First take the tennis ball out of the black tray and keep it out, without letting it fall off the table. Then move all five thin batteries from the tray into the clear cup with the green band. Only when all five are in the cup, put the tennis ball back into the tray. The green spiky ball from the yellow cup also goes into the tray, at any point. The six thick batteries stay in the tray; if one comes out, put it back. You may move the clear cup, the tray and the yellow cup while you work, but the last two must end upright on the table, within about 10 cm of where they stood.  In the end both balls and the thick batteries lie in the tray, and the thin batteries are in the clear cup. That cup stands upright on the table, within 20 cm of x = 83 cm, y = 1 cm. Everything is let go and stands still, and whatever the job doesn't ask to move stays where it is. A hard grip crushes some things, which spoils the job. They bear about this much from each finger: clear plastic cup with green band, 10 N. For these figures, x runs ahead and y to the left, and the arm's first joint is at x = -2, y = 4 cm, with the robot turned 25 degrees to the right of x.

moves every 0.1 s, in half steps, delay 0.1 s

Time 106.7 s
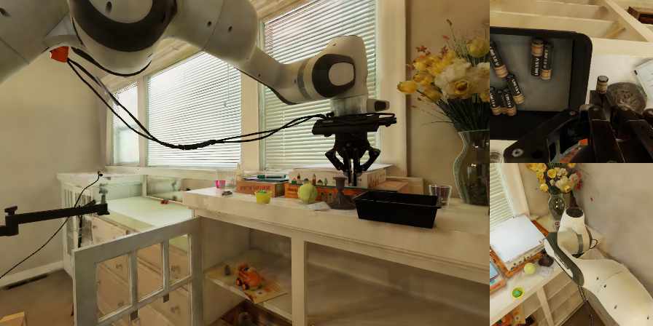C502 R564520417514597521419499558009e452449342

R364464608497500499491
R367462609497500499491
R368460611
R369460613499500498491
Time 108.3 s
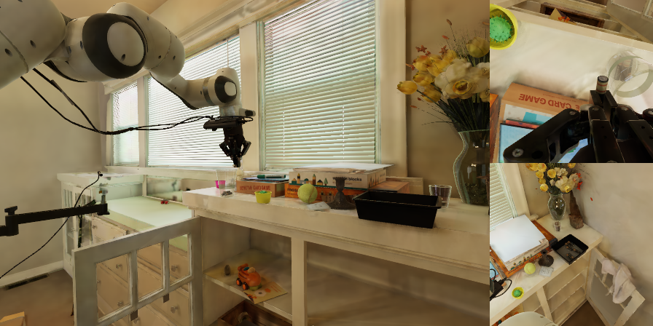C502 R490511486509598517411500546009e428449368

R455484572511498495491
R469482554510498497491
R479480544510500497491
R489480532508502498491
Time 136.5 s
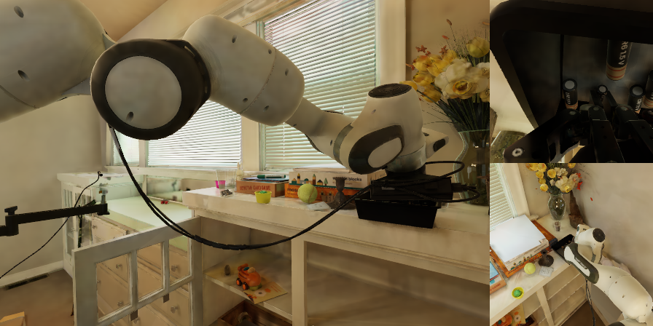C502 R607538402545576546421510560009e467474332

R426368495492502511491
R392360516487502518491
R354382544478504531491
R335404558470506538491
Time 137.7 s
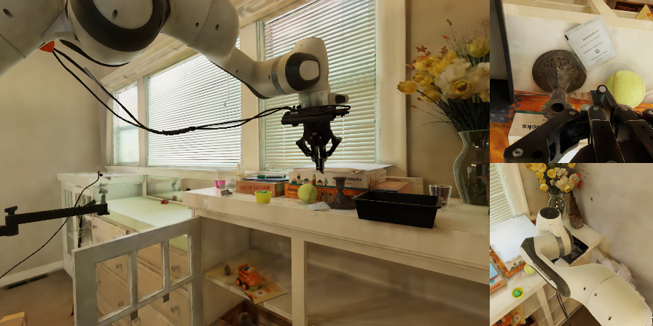C502 R552511435514596523418499556009e449447346

R370466601494500501491
R367468600
R365468601496500500491
R365468601496500500491
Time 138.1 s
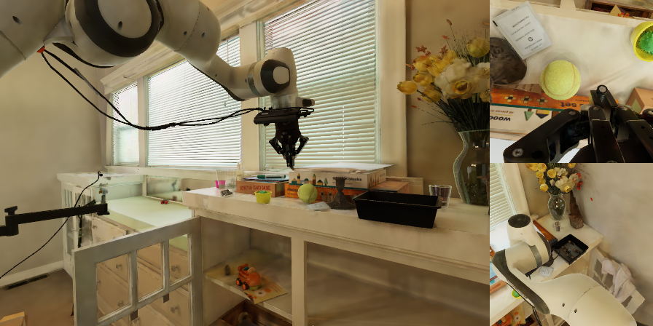C502 R534509453512597521416499555009e442446353

R365468601497498499491
R367466605
R370464608499498498491
R371466609501496497491
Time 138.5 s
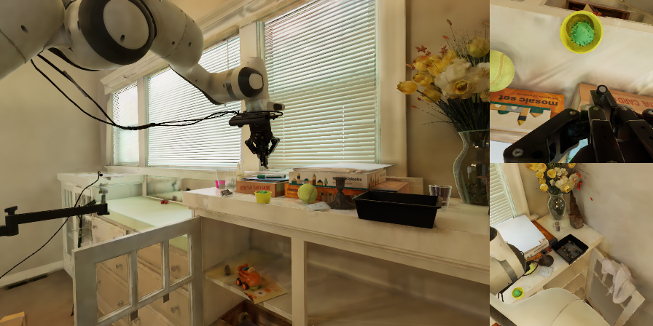C502 R513508470511597519414500552009e436446360

R380470609503494496491
R390478607504494498491
R406484594505494497491
R419486583505496497491
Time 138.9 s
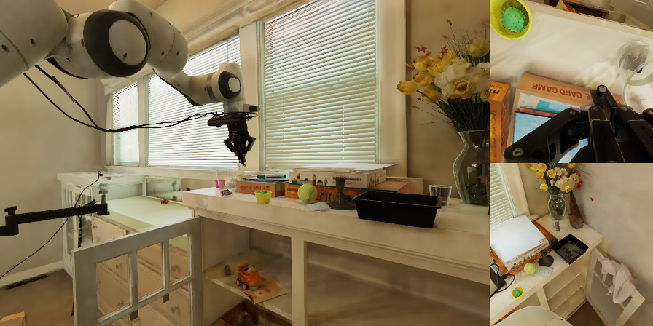C502 R494507486511597520412500547009e430448366

R437484567507496496491
R449482555506498499491
R462478541506500499491
R473478531506500499491
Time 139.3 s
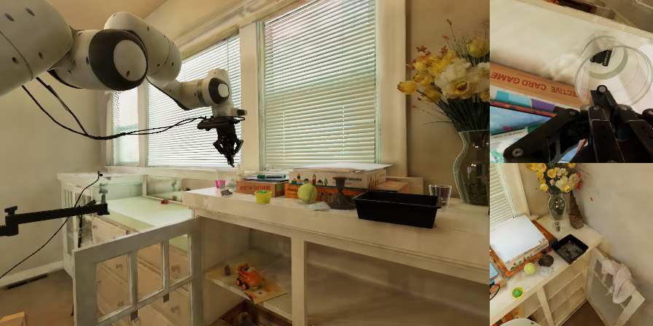C502 R485508494511597522410500543009e427452371

R482478522
R489476514
R493476513
R492476511
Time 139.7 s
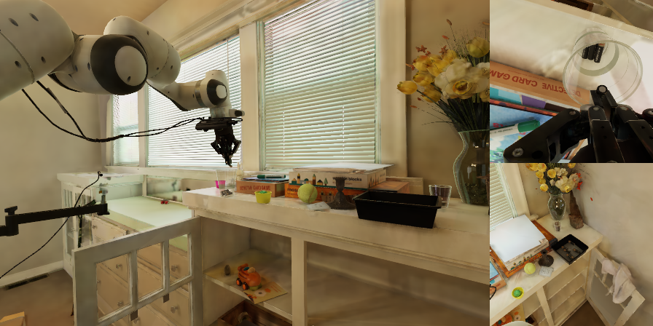C502 R484508495511597522410500543009e427453372

R491476509
R491478509
R492480506
R495486503
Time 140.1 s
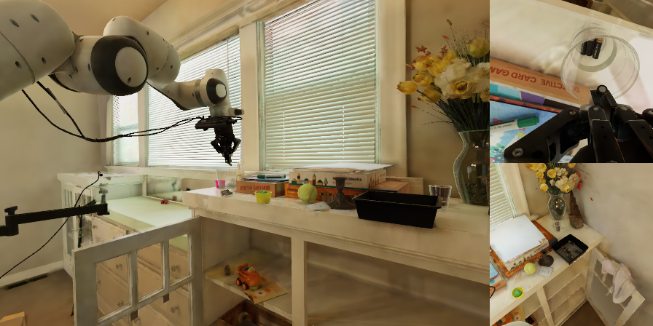C502 R483506497511596524410500543009e427453372

R497494499
hold
hold
hold
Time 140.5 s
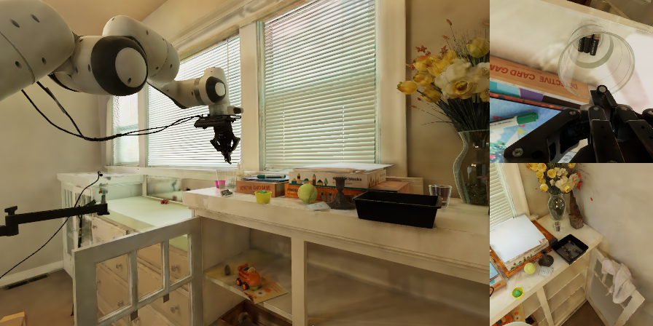C502 R483505497511596524410500544009e427454372

R497522495496500502491
R496542493494500501491
R496566493490500503491
R496582493491500504491
R496586493491500504491
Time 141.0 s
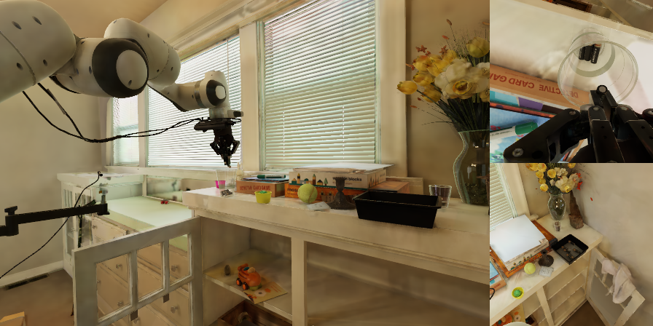C502 R482514495509598519410500544009e427456373

R496582493491500504491
R500564496494500501491
R501548497496500500491
R502528499
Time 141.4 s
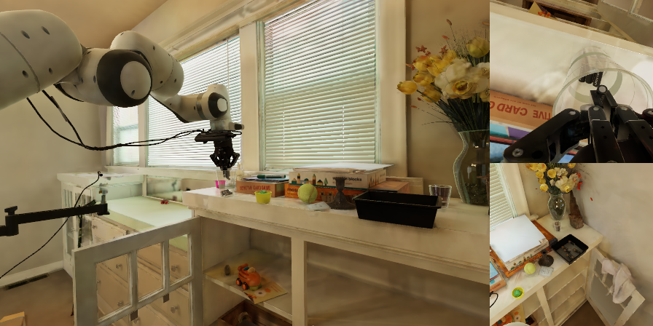C502 R482523494507599515410500544009e428459374

R503514501
R504506503
R504502503
R504502503
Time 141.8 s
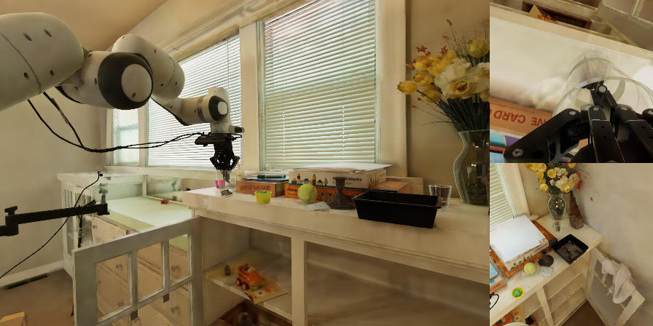C502 R481524494507599515410500544009e428459375

R504502503
R504502503501500497514
R504502503502500499506
R503502501500500500506
hold
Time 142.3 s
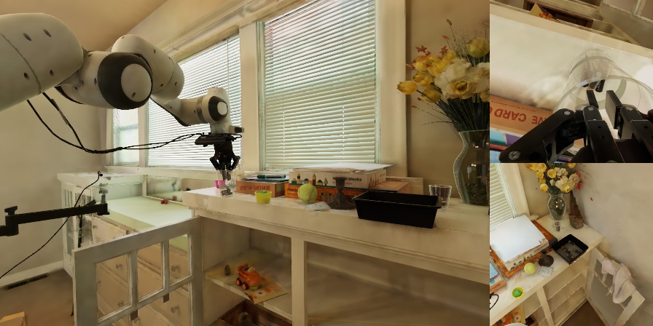C502 R482524494508599515410501544015e428459375

hold
hold
hold
hold
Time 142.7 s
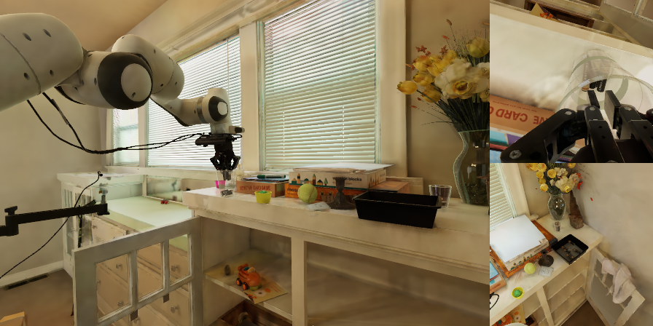C502 R482524494508599515410501544015e428459375

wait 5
R499478503504500500500
R500456504506500499500
R502418508512500496500
R501386511515500495500
R517382485520504490500
R531392460525508487500
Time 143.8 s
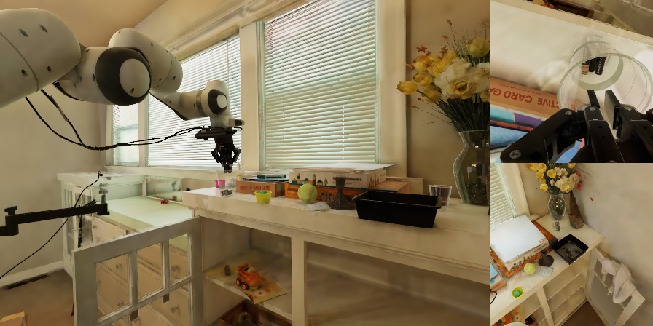C502 R484512497512597522410501544015e427454372

R552438416529516486500
R542478405520514490500
R549512366519518488500
R552538344523522484540
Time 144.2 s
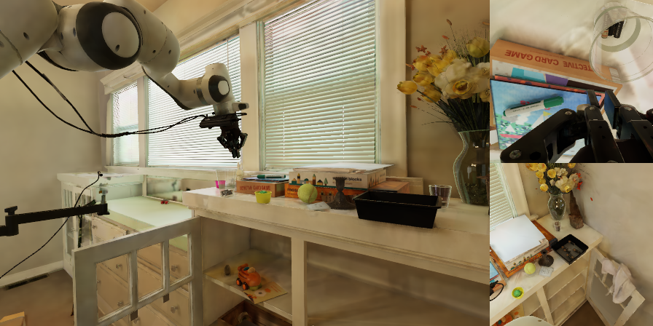C502 R495502491521591535414501551015e427441361

R560546329530524480540
R550558318528524479540
R536574317526522480540
R519570341522518482540
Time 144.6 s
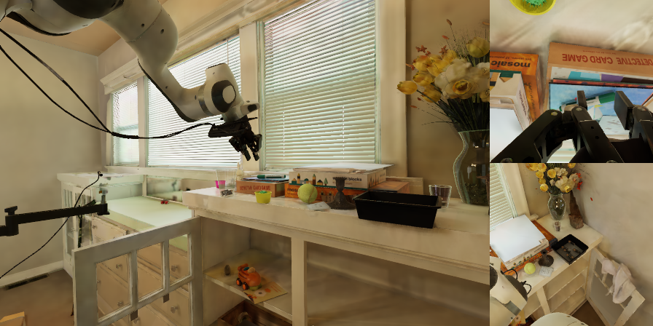C502 R512508472537581546422501562044e425430349

R510552368522514482532
R500532397519508484524
R496520421516506487515
R486510445512504492506
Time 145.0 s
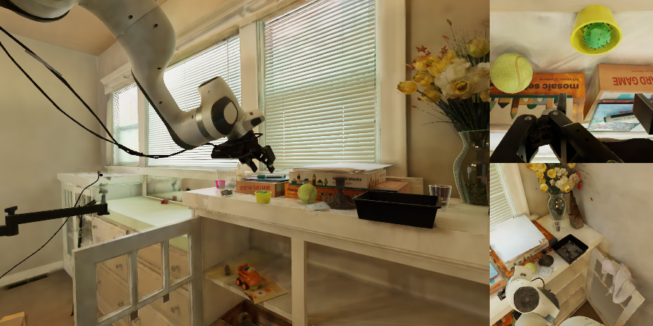C502 R519516454549571551427501569077e423426345

R480504461508502494500
R473498478505498497500
R470496486
R470494490
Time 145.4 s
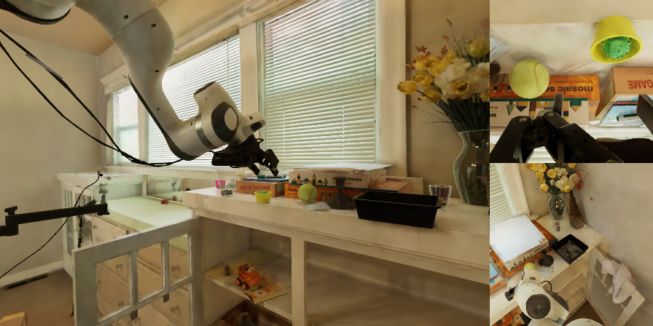C502 R520517452551569552428501570076e422425345

R472494489
R472494489
R472496489
R475496490
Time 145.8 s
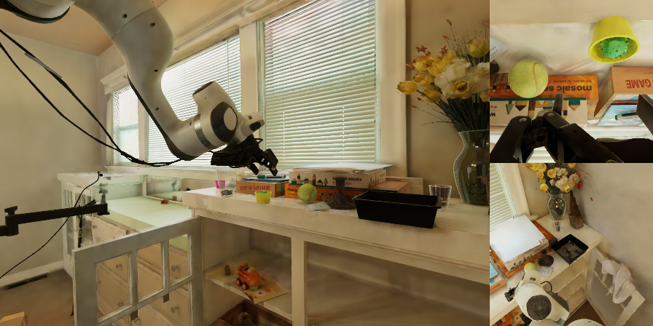C502 R518517452551568552428501569076e422425344

R483496493
R491498496
hold
hold
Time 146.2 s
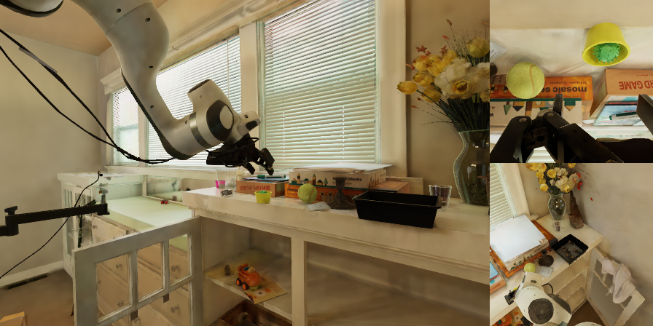C502 R516516450550568553427500568076e421423342

R504502503
R504502504
R504502504
R504502504
R504502504
R504502504
R504502504
R504502504
R504502504
R504500504
R504500504
R504500504
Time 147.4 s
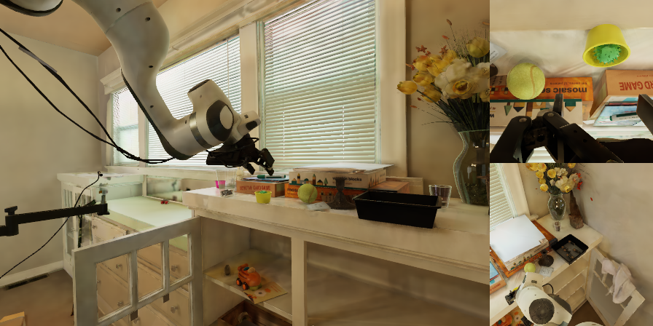C502 R516516450550568553427500568076e421423342

hold
hold
hold
hold
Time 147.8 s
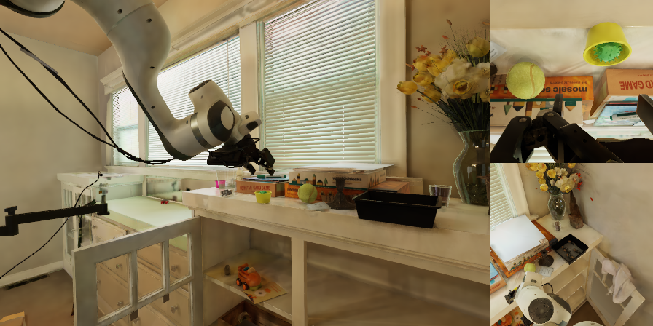C502 R517516451550568553427500568076e421424343

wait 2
R496518504504500496500
R494538510509500491500
R488566517512502487500
R484586521513500487500
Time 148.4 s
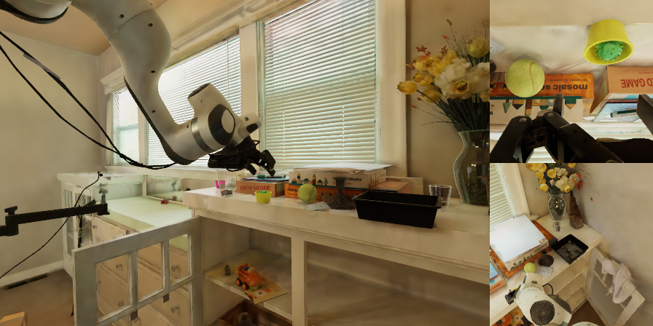C502 R517519452552564556427500568076e421427348

R489584523513502489500
R500576522511502490500
R512554514507504492500
R520534512504504494500
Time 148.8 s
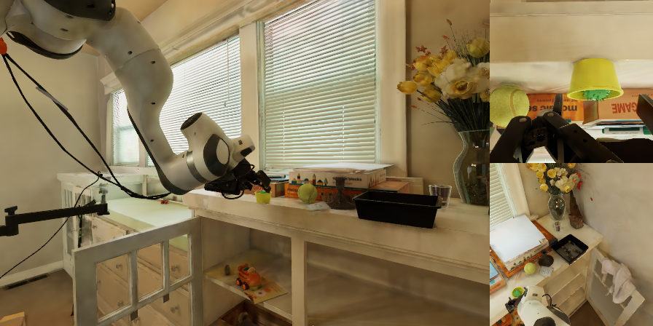C502 R514534456554559560426499568076e420435360

R521514512502504495500
R519502511
R514494506
R513492503
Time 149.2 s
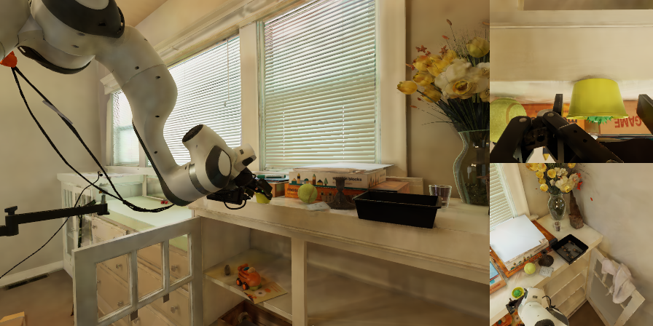C502 R516537457555558560426500568076e420438364

R511492499
R510492497
R507492496
R507492496
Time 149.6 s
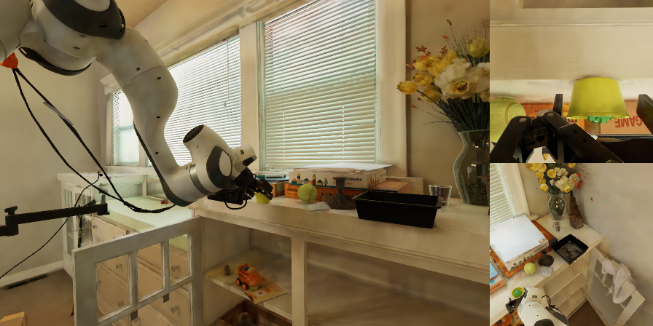C502 R516536457555558560427500568076e420439364

R505494497501502497460
R500496500502502499460
R498500501500500500460
R498500501500500500460
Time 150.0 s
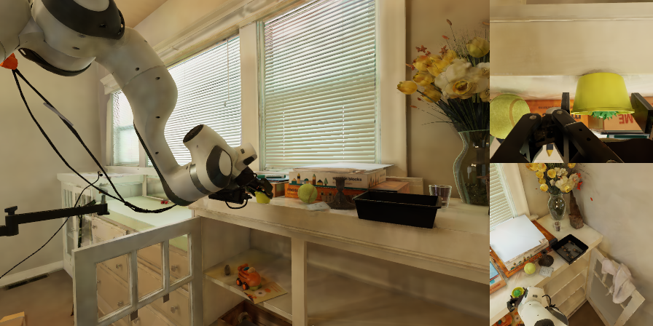C502 R517536457556557560427500569057e420439364

R499502498500500500460
R499502498500500500460
R499502498500500500460
hold
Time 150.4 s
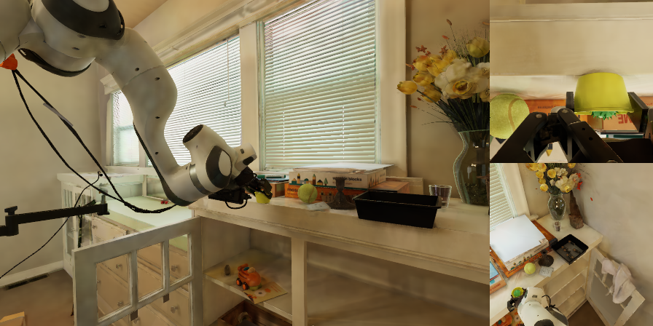C502 R517535457557557560427500569056e420438364

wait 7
R499478498
R499456498
R501422497
R503390496
R525376474
R547374452494498501490
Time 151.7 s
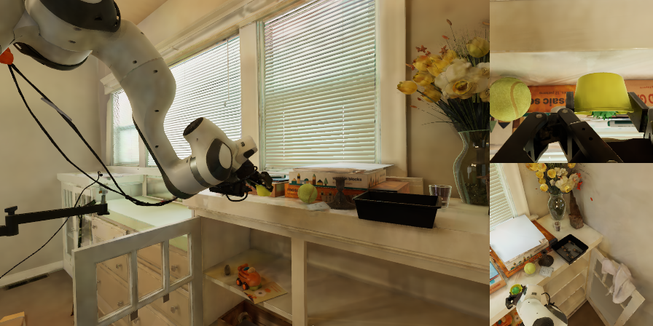C502 R519525458558555560428499570056e421435359

R586396421494498501490
R617416399
R635432390
R632446398e606502364
